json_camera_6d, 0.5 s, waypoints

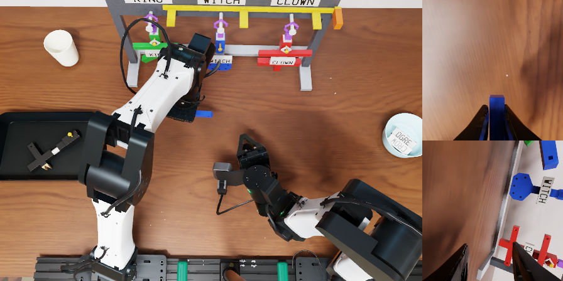R 86 7 875, -22 -71 66, -20 -63 -75, 34. L -72 -73 896, -11 29 95, 21 -93 31, 11. Camera 892, 0 -34 -94
{"right": {"position": [0.086, 0.007, 0.875], "rotation": [-0.953, 0.303, 0.002, -0.203, -0.633, -0.747], "gripper": 0.034}, "left": {"position": [-0.072, -0.073, 0.896], "rotation": [-0.970, -0.239, -0.044, 0.214, -0.927, 0.306], "gripper": 0.011}}

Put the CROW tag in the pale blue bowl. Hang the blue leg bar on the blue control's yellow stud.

{"right": {"position": [0.024, -0.011, 0.856], "rotation": [-0.923, 0.360, 0.134, -0.298, -0.451, -0.841], "gripper": 0.035}, "left": {"position": [-0.072, -0.073, 0.896], "rotation": [-0.968, -0.247, -0.043, 0.223, -0.926, 0.306], "gripper": 0.000}}
